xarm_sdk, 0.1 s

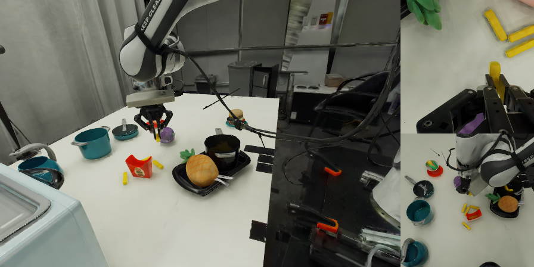R 675 74 84, -1 -1 -100, 69 72 -1, 11. Camera 183 480 407, 53 -71 -47, -82 -57 -6
arm.set_servo_cartesian([675.4, 73.6, 83.7, -179.2, -0.3, 136.2])
arm.set_gripper_position(108)

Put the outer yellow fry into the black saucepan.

arm.set_servo_cartesian([623.5, 63.2, 103.0, -177.7, 0.0, 131.1])
arm.set_gripper_position(1)
